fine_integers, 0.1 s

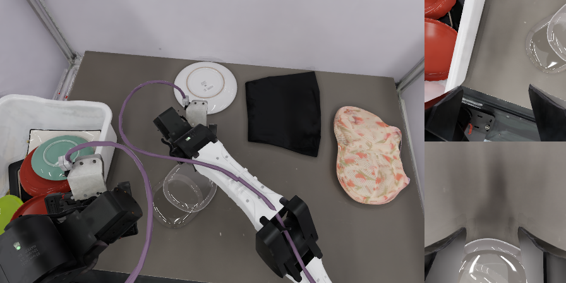R 423 82 36, 53 0 -85, 2 -100 1, 68. L 190 232 201, 53 28 -80, 32 -94 -12, 87. Camera 124 4 770, 41 4 -91, 10 -99 1
42305,8202,3590,30101,339,8687,6826,19002,23152,20148,-27643,-3999,-8817,8736

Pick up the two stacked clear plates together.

42296,8210,3765,30142,348,8735,6850,17829,22442,20625,-27118,-1603,-8523,8778
